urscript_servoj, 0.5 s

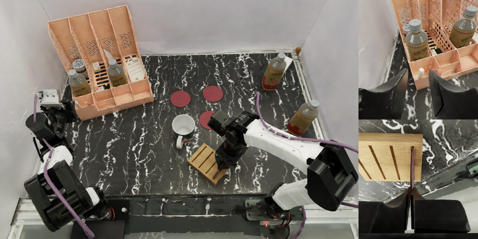R joints 44 80 55 -65 -1 86, 135 -126 88, 1 1 -100, -67 -74 -1, 3. L joints 34 70 26 39 33 6, 348 435 190, 100 3 -7, 3 -100 -6, 34. Camera -178 -3 938, 51 3 -86, 0 -100 -3
servoj([0.7626, 1.3879, 0.9632, -1.1301, -0.0159, 1.4934]) # right
rq_move(248) # right
servoj([0.5992, 1.2247, 0.4514, 0.6767, 0.5699, 0.1123]) # left
rq_move(159) # left

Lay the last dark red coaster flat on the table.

servoj([0.7573, 1.3557, 1.1432, -1.3588, -0.0188, 1.4871]) # right
rq_move(255) # right
